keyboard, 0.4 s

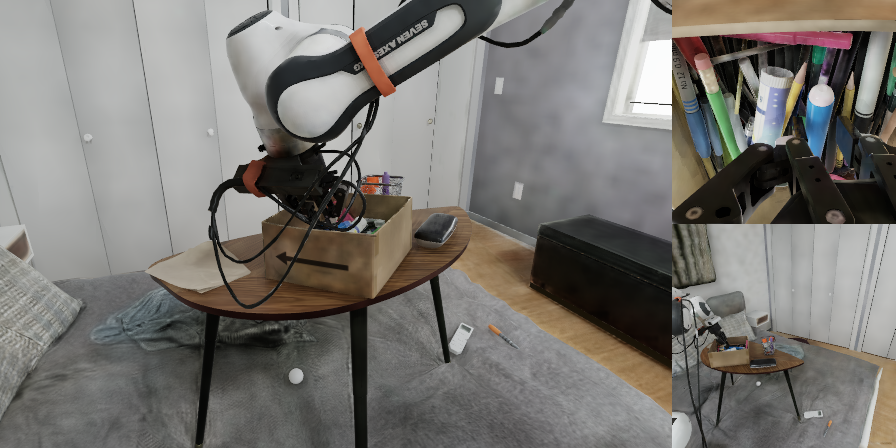R -27 225 683, 24 90 35, -90 7 43, 29. Camera 304, -1 31 95, 100 3 0

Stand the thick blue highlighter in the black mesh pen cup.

> d1 f2 w1
